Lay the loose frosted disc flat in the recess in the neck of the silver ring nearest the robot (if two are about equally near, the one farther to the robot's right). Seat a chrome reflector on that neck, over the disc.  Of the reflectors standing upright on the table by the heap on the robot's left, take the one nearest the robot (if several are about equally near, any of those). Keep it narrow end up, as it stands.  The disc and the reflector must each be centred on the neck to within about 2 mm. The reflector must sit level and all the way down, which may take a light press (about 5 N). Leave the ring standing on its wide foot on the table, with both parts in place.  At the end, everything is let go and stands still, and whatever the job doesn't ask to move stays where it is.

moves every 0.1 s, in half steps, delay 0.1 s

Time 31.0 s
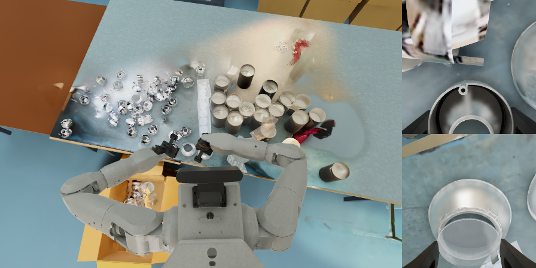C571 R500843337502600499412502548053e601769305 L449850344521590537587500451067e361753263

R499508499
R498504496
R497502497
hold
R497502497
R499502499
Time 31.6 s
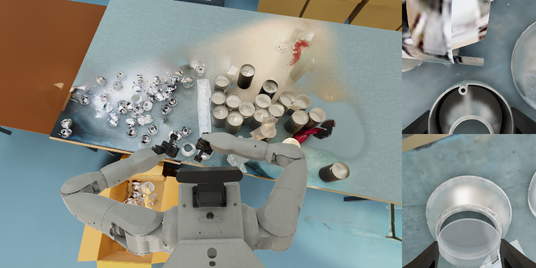C571 R500843338502600499412502548053e601769305 L449850344521590537587500451067e361753263

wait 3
R501506496
R501508493
R501506496
hold
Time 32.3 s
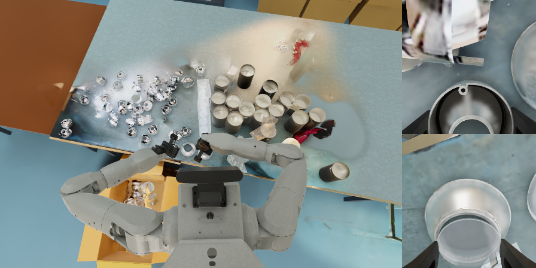C571 R500844337501600499412501548053e601770305 L449850344521590537587500451067e361753263

hold
hold
hold
hold
hold
R504502498
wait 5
R501502499
hold
hold
hold
hold
R501500501
R504502501
R503500500
hold
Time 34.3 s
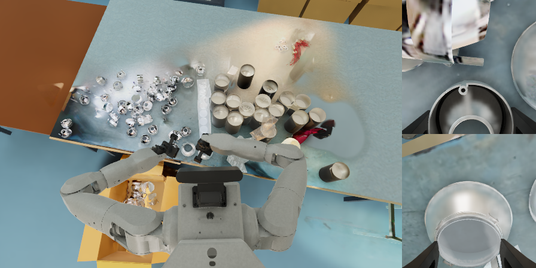C571 R500845337501600500412501548053e601770305 L449850344521590537587500451067e361753263

hold
hold
hold
R500500500500500500514
R500500500500500500507
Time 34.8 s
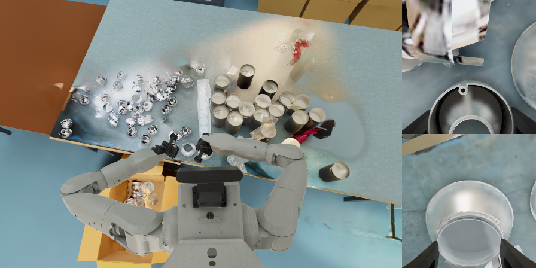C571 R500845337501600500412501548055e601770305 L449850344521590537587500451067e361753263

hold
hold
hold
hold
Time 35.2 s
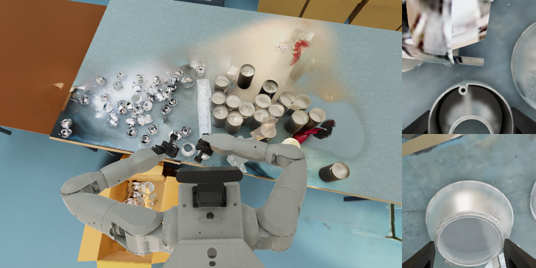C571 R500845337501600500412501548060e602770305 L449850344521590537587500451067e361753262

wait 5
R500494503 L500488500
R502486504 L501478499
R516470512 L501454496
R535458519 L500434497
R556460531 L511430488
R569468540 L515436484503502500500
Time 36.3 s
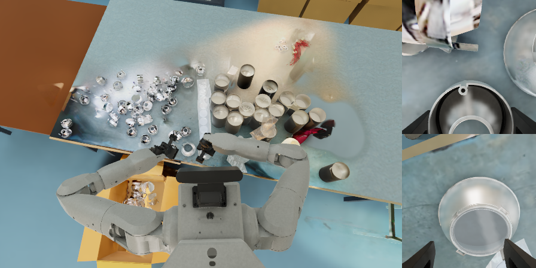C571 R504841337501600499412501547060e605768304 L448844341520591536587500451067e359750261

R572476534 L522448471501504499500
R572484529 L537458469501506499500
R569486529 L547466473501506499500
R570486533 L557470474501506499500
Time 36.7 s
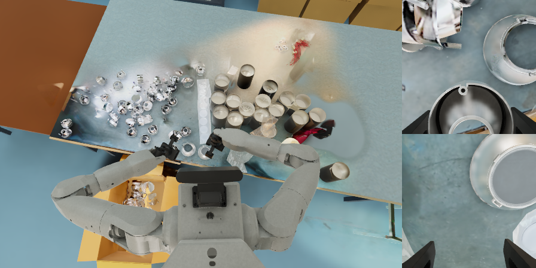C571 R518837343502600499412502547060e615762302 L451836336520591536587501450067e357748259

R548488525 L546476483501506499500
R546488524 L558484494500506497500
R550488522 L571490503501506499500
R558486526 L585490508503506497500
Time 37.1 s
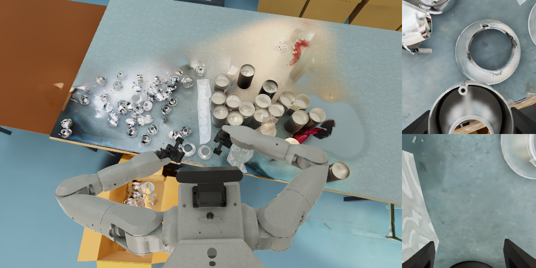C571 R528836347502600499412502547060e622758299 L460833333521591535585501447067e359751262

R547488522 L567488505501506496500
R533490517 L561490505500506497500
R520492513 L564490510e536522547
R516492512 L577492514501504499500e544526555
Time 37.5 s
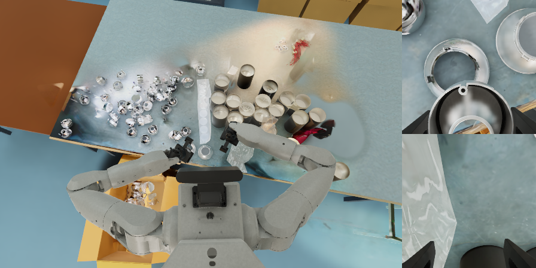C571 R537834350503600499412503548060e627755296 L472834333522591534583500445067e366758268

R513492512 L573482516504506496500
R507494510 L569482517506506497500
R502494507 L564488513
R497496506 L564490510501504499500e540512548
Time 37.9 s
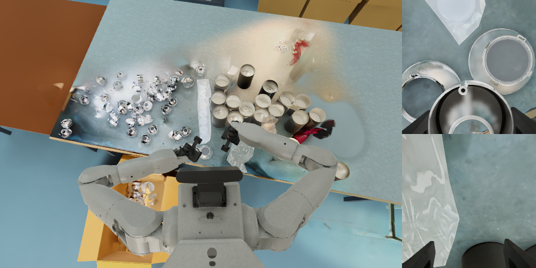C571 R539834350502600499412502547060e628754296 L485834334524591534582500443067e373763276

R497496506 L561490508500506497500e536504550
R497494506 L539484514
R499496504 L528486520
R497498503 L523496511
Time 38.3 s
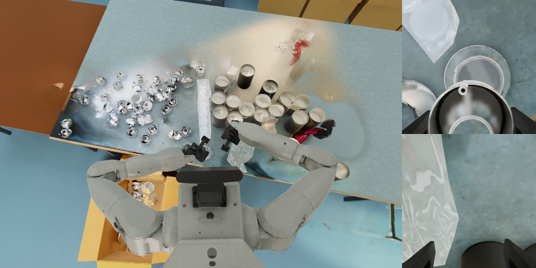C571 R539833351502600499412502547060e628754296 L495834334525591532580499440067e380765283

R500500500 L523498508501502499500e514492529
L526496505e514488532
L522490512
L522486518
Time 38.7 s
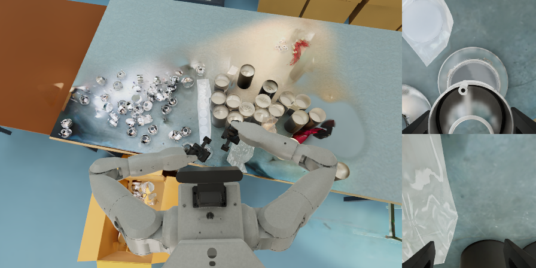C571 R539833351502600499412502547060e628754296 L497836334525592531580499440067e382764286

L514490508
L512496505
L507502507
L504500507
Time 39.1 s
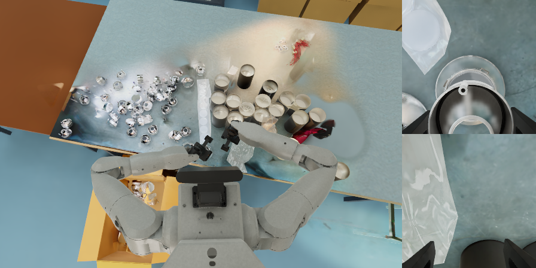C571 R539833351502600499412502547060e628754296 L499836336525591532580499440067e383765287

L506494503
L506490503
L506490503e500492508
L506494503
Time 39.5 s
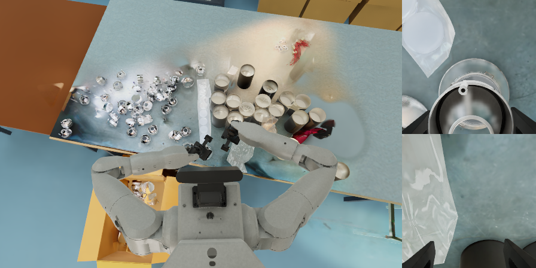C571 R539833351502600499412502547060e628754296 L499837337525591533580500441067e384765288

L503494503
L502494504
hold
hold
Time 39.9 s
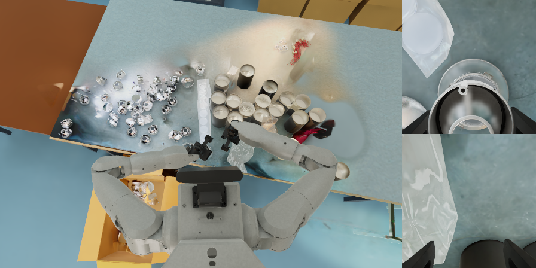C571 R539833351502600499412502547060e628754296 L499837337525591533580500440067e384765288

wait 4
L507504501
L511506502
L514508502
L510512501
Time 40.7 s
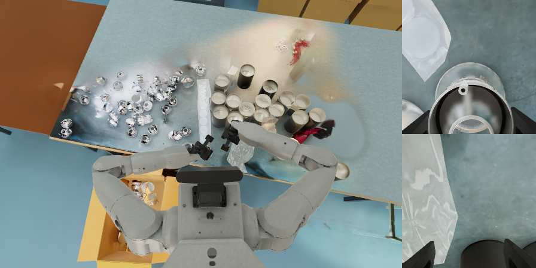C571 R539833351502600499412502547060e628754296 L501836337526591533580499440067e385765289

L503516500
L501518499
L500512500
L501506499
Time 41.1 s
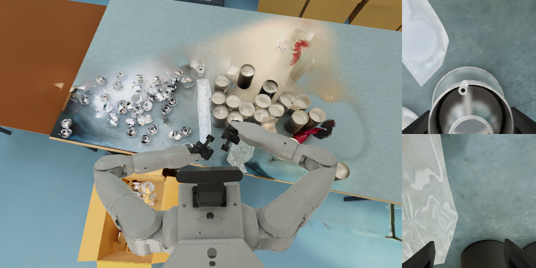C571 R539833351502600499412502547060e628754296 L502838338526591534580499440067e386766290

hold
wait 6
L497508500
L496514502
L494518500
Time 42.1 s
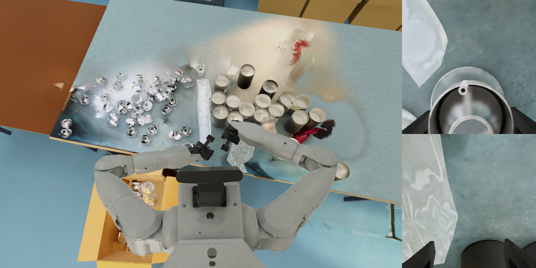C571 R539833351502600499412502547060e628754296 L502839338526591534580500440067e386766289

L496514499
L499510499
L500512497
L498514496
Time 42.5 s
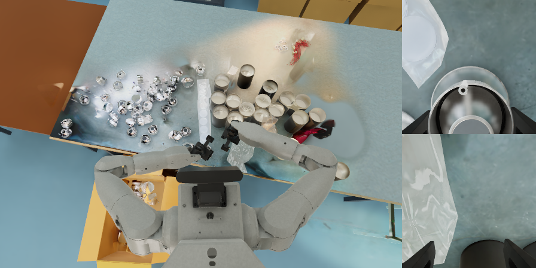C571 R539833351502600499412502547060e628754296 L501841338526590534580500440067e386767289

L496516493e501514484
L496514493e500512486
L495512490
L496508493
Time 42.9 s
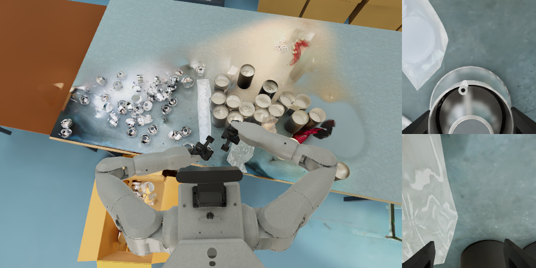C571 R539833351502600499412502547060e628754296 L501842338526590535580500440067e387768287

L496506496
L497506494
L497506494
L497506494
L498506496
L498504496
L498504496
L498504496
L498504496
L498504496
L500502497
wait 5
L498506496
L498508496
L498508496
L498506496
L498506496
L498506496
L500506494
L500506494
L501506496
L498506496
L498506496
L498508496
L500506494
L500506494
L500506497
L501500499500502500514
L501492501
L503488506500500500513
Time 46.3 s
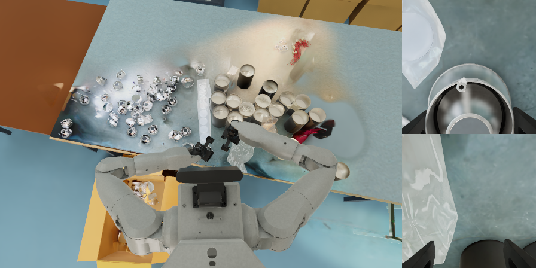C571 R539833351502600499412502547060e628754296 L501844336526591533579499439074e387768287

L508472521507498498505
L507466525507498498500
L505462521507498498500
L506436520507500496500
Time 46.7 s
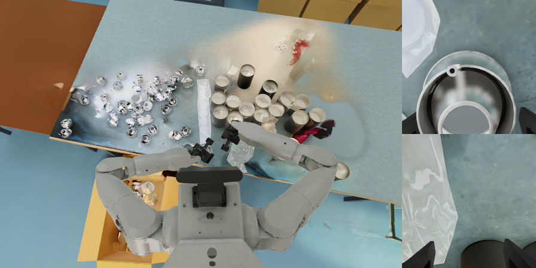C571 R539833351502600499412502547060e628754296 L500845335524592530580499439083e386768287

L508414521507500496500
L502412527507498498500
L501422528510498498500
L504450520508500497500
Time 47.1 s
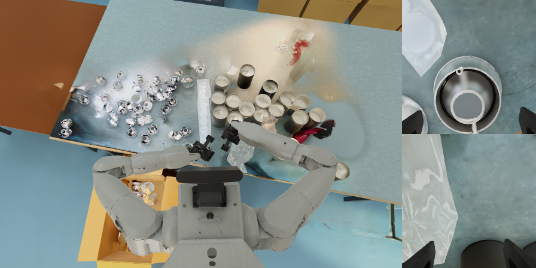C571 R539833351502600499412502547060e628754296 L501834336525592531580499440083e385765289

L503470517507500498500e496482516
L503480517e499484516
L505480518506498497500
L505474524508498497500
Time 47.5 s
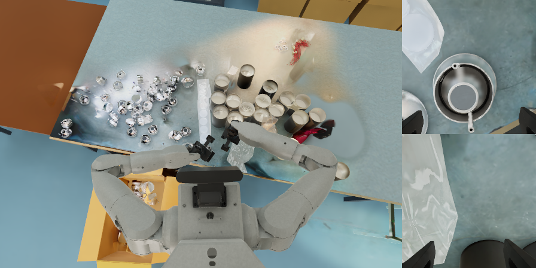C571 R539833351502600499412502547060e628754296 L501831334525592529579498438083e384763290

L504478523507498498500
L505486513
L503492506
L502496504
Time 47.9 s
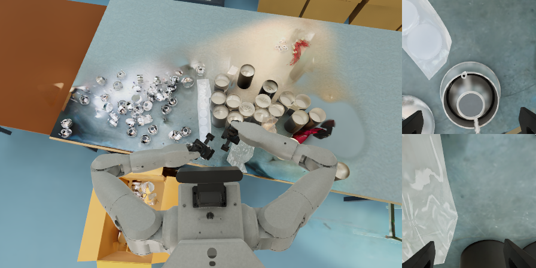C571 R539833351502600499412502547060e628754296 L501829337525591532580500439083e384763291

hold
hold
hold
hold
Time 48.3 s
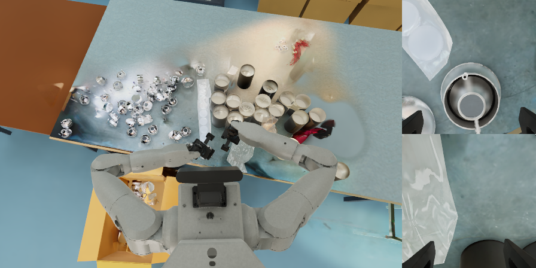C571 R539833351502600499412502547060e628754296 L501829337525591533580500440083e384763291

hold
hold
hold
hold
